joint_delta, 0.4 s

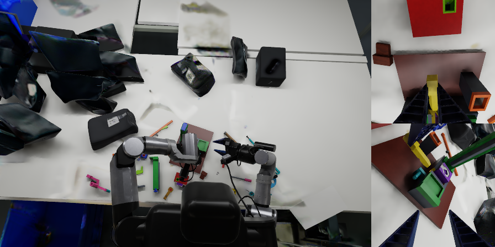R joints -19 -18 -13 -94 -69 85 146, 420 -120 89, 28 80 -52, 69 21 69, 51. L joints -96 36 -94 -97 -95 -64 22, 342 17 62, 1 0 -100, 31 95 0, 17. Camera 55 48 1298, 38 0 -93, 4 -100 2

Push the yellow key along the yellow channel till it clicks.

R500500500500500500500499 L499487500523502499514483
